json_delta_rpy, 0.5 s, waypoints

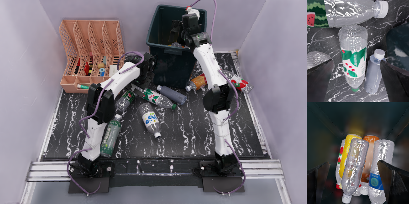R 613 -129 275, 87 8 -48, -1 -98 -18, 88. L 413 63 103, 30 13 -95, 86 -47 21, 88. Camera -178 13 947, 51 0 -86, 0 -100 0

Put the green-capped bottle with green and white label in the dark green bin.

{"right": {"position": {"x": -6.2, "y": 7.6, "z": 46.8}, "rotation": {"roll": 1.3, "pitch": -6.6, "yaw": 2.2}}, "left": {"position": {"x": 10.9, "y": 5.4, "z": -52.3}, "rotation": {"roll": 0.0, "pitch": 0.3, "yaw": -0.2}}}
